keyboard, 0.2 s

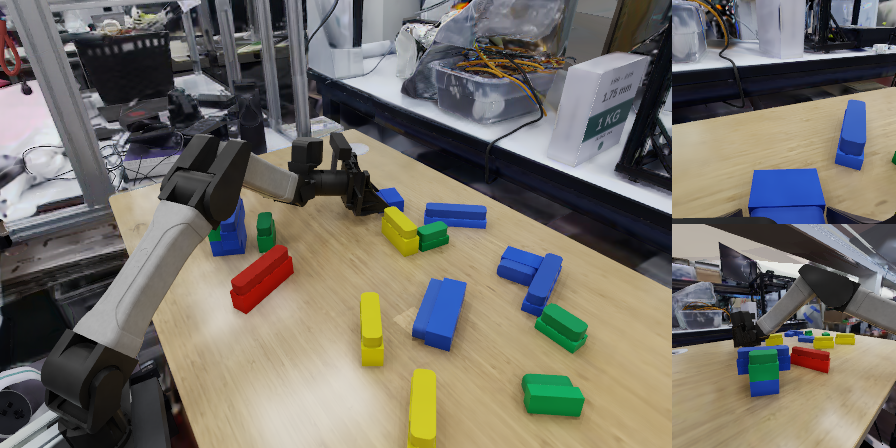R 76 494 833, 96 17 21, 22 -1 -98, 72. Camera 514, -3 55 83, 100 5 0

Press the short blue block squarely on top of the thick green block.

> d4 f1 w1 x1
